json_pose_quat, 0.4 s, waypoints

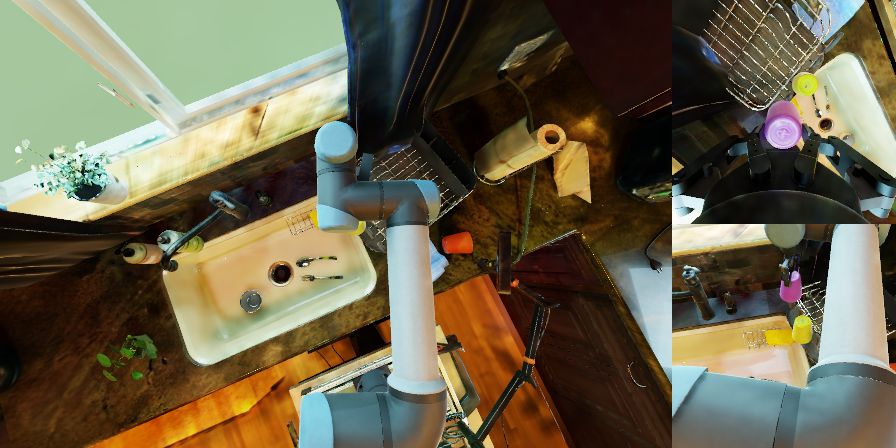R 660 -126 264, 0 0 -100, -82 58 0, 56. Camera 462 -41 1032, 13 -5 -99, -40 -92 0
{"arm": {"position": [0.660, -0.126, 0.264], "rotation": [0.001, 0.460, -0.888, 0.000], "gripper": 0.056}}

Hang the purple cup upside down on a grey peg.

{"arm": {"position": [0.680, -0.118, 0.200], "rotation": [-0.011, 0.501, -0.865, -0.005], "gripper": 0.016}}
